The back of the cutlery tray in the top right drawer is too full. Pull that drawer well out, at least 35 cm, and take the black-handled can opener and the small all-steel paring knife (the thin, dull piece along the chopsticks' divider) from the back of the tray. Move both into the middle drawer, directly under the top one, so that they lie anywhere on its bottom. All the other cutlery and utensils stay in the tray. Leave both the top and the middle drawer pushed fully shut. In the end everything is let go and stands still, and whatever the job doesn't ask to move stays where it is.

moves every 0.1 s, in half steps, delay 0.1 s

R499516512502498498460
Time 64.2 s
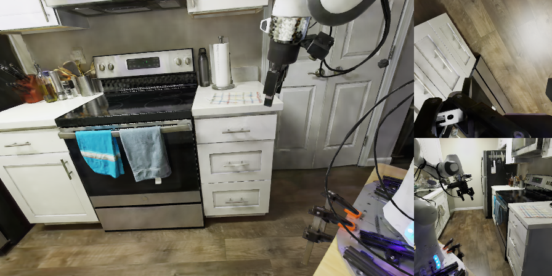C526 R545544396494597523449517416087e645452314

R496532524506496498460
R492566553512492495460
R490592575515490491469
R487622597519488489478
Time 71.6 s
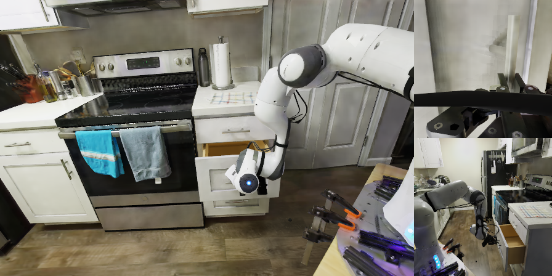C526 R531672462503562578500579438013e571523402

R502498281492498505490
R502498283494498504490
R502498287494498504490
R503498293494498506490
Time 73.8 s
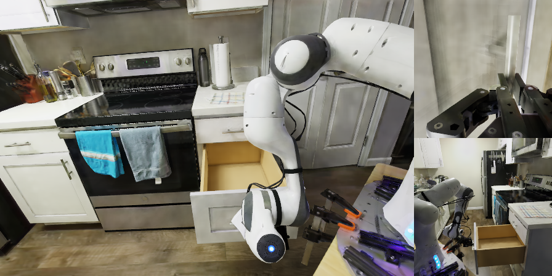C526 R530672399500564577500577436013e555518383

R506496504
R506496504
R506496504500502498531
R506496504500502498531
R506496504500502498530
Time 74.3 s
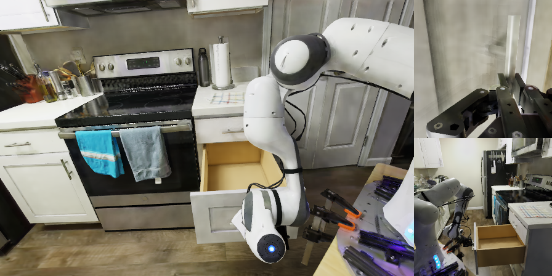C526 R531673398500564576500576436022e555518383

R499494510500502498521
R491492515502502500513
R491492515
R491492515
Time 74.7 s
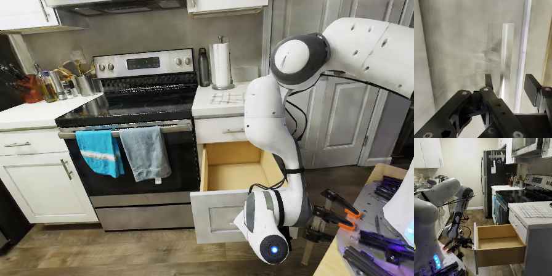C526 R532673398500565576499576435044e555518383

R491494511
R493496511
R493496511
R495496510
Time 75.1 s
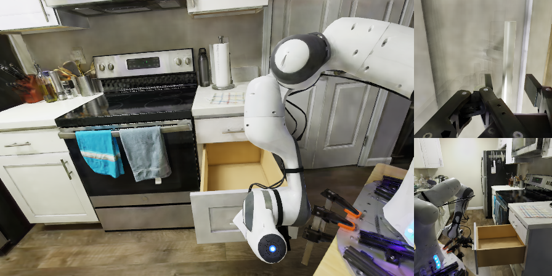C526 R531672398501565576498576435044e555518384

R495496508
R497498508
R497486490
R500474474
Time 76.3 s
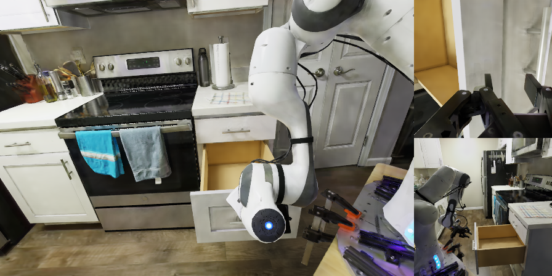C526 R527639393502563578498578437044e562490378

R531336538496494498500
R531364566496494500500
R528404608
R526434636
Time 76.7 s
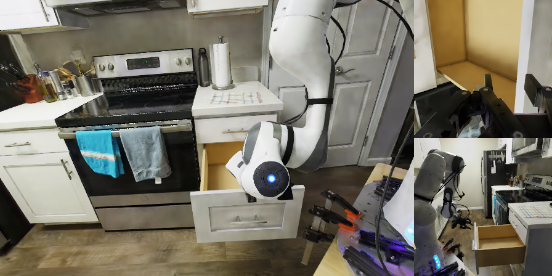C526 R528615401502563578498578437044e577469372

R522462657496496498500
R514480665494496498500
R504490666494496500500
R494494667494494500500
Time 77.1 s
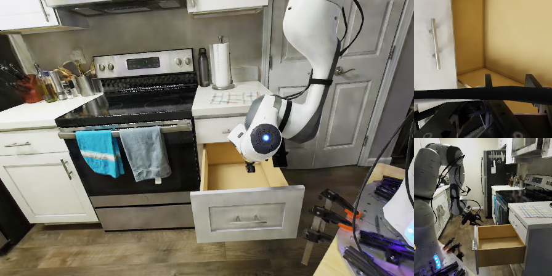C526 R532606426503562578498578438044e588462373

R488496667494494502500
R484502668494494500500
R483508668492494501500
R481516670492494501500
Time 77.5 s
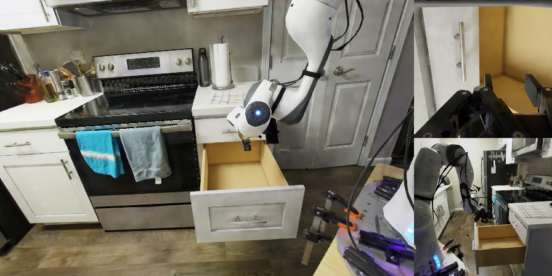C526 R534600454503562579498579438044e593463380

R478530666492492503500
R478544662492492503500
R476568640492492503500
R475584622492492501500
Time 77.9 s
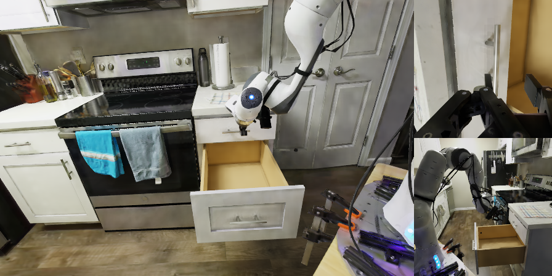C526 R534597481503562579498579438044e595469389

R473592588492492501500
R471592564494492502500
R471582542494494502500
R474572530494494502500
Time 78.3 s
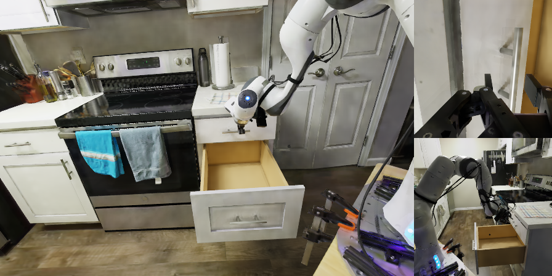C526 R534605497504562578498578438044e594479398

R477556514494494502500
R478544504494492502500
R482536495494492502500
R483534491494492502500
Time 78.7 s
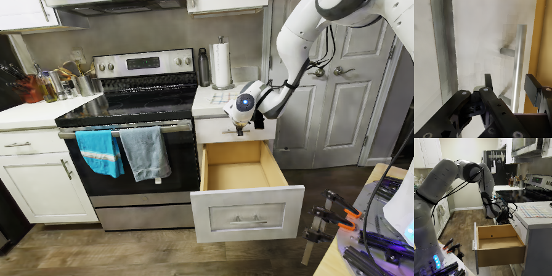C526 R533608500503563578498578437044e593483401

R485532489496494502500
R487534489496494502500
R489530491496496502500
R491522493
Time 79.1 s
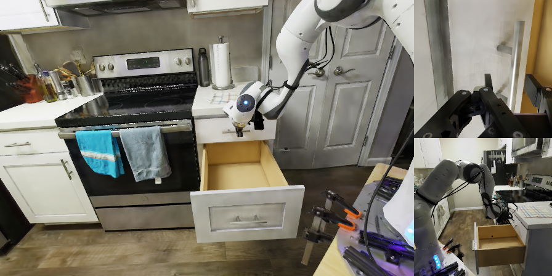C526 R532610499502564577500577436044e593484402

R494512498
R496502500
R498496500
R498494500
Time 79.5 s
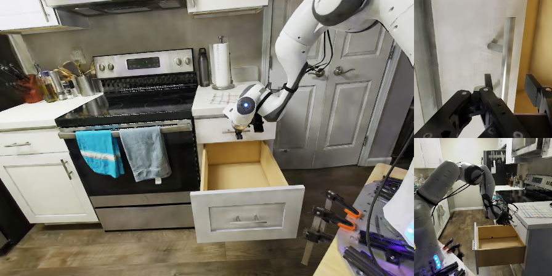C526 R531613499501565576500576435044e592486403

R500494498
R500496498
R500496496
R500496496
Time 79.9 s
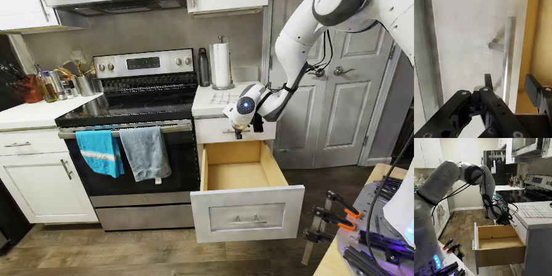C526 R531613499500565576499576435044e592486403

R500496496
R502496498
R502496498
R504496498
R504496500
R504496498
R504496498
R504498498
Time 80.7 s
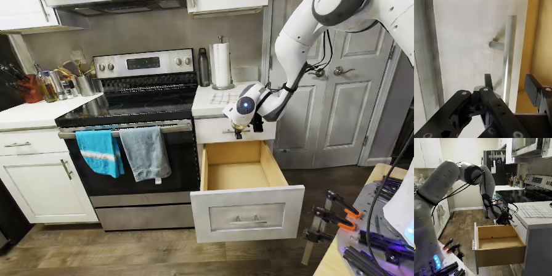C526 R531612499500564577499577436044e592486403

R504500496
R504500496
R504500496
hold
hold
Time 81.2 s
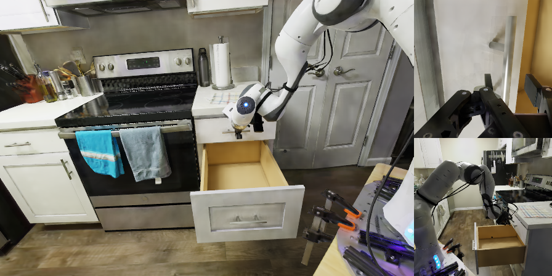C526 R531612498500564577499577436044e592486403

hold
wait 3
R499512512
R500524524
R498530532
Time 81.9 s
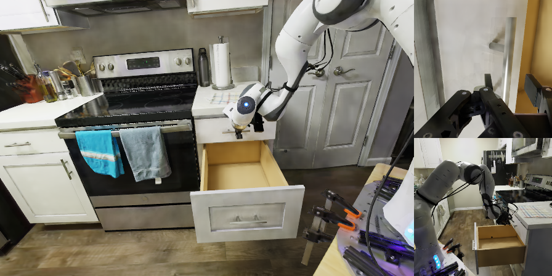C526 R532612499501564577499577436044e592486403

R495538536
R488534533
R486530527
R484524521500496500460
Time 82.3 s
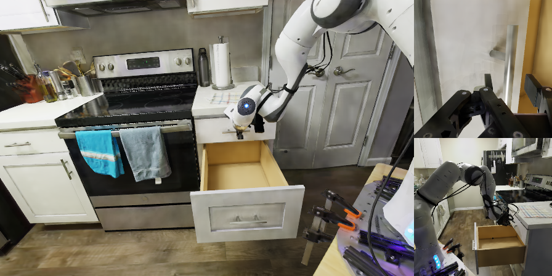C526 R533614501502564577499577436044e592487404

R483518517500496500460
R485516515500496500460
R485516515500496500469
R487516513498496500478
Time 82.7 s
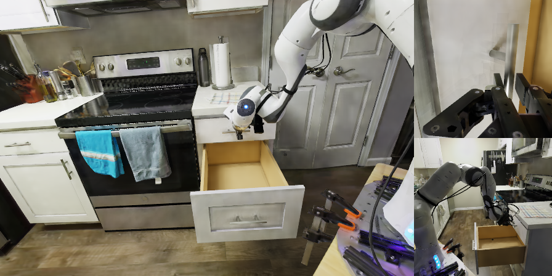C526 R533615502502564577499577436017e592488404

R489512511498498500487
R492510507498498500487e500512506
R492508507498498500487
R492510507
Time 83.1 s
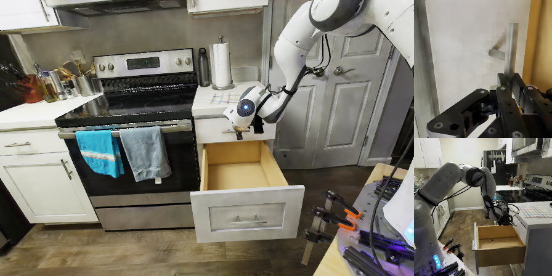C526 R533615502502564577499577436013e592489404

R492510507
R490508507
R492508507
R491508485
R491508465
R492508420
R491508374
R491508326
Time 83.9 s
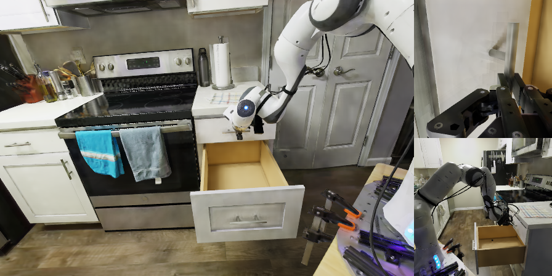C526 R533615500502563578499578437013e591487403

R490508288
R490508266494498500490
R490508258494496502490
R490508258492496503490
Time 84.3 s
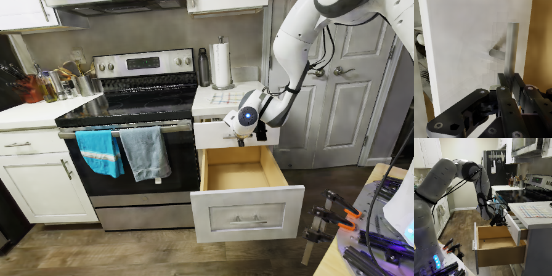C526 R532615478503562579499579438013e589480396

R490508264492496503490
R491508270492496503490
R491508274492496503490
R491506278492496503490
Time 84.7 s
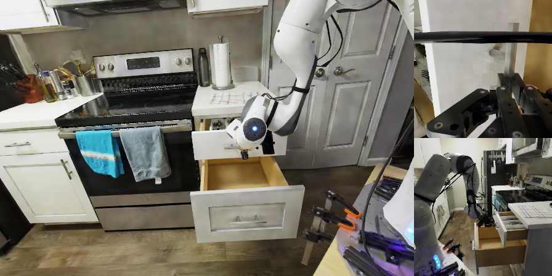C526 R532615454502562579499579438013e586473388

R492506282492496503490
R492506284492496503490
R492506288494498500490
R493506296494498500490
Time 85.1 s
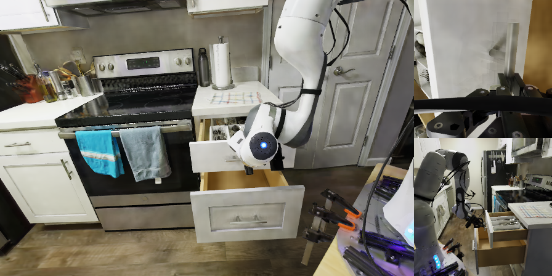C526 R532615427502562578499578438013e583468378

R493506304494498500490
R493506330494496502490
R493504356494496502490e472496450
R493504386e479498459
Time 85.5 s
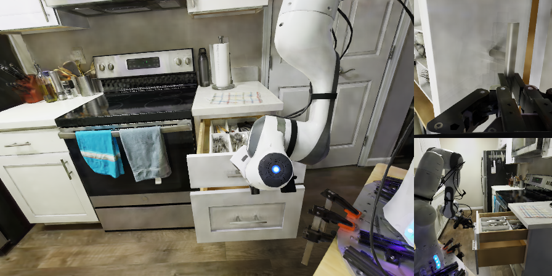C526 R531616399501563578499578437013e578467369

R493504408
R494504424
R495504432
R496504440
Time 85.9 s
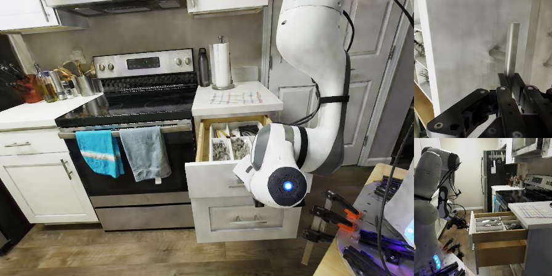C526 R531616389500563577499577437013e576466365

R494504446
R494504450
R495504454
R495504456
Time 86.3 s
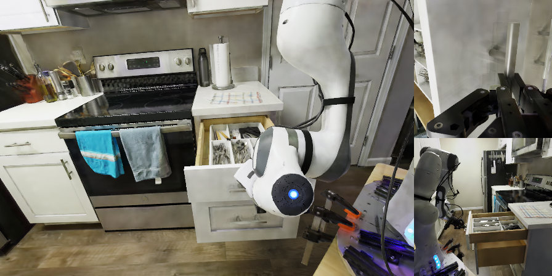C526 R531616383500564577499577436013e575466363

R495504456
R495504460
R495504462
R495504462
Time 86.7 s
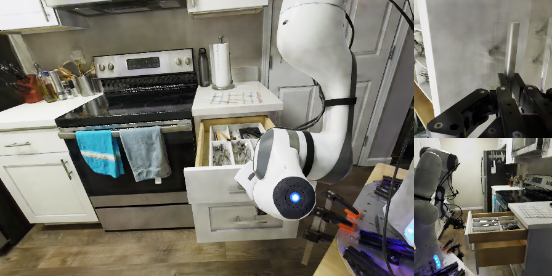C526 R531616382500563577499577437013e574466362

R495504462
R495504462
R495504462
R495504462
R495504462
R495504462498500498527
R495504462498500498527
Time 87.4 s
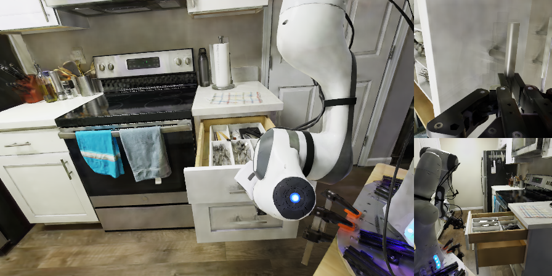C526 R531616382500563577499577437013e574467362

R495504462498500498527
R500502472498502498518
R503500486500502498509
R506498502
